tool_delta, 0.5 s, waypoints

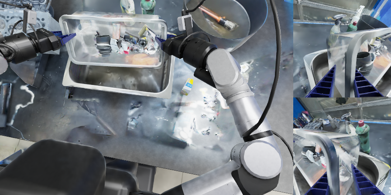R 46 602 397, -62 40 68, 79 35 51, 41. L -309 600 415, 66 40 63, 75 -34 -57, 34. Camera 874, -2 97 24, 100 2 0

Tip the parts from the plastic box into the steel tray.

R512512512500529473459 L508494514500530525466
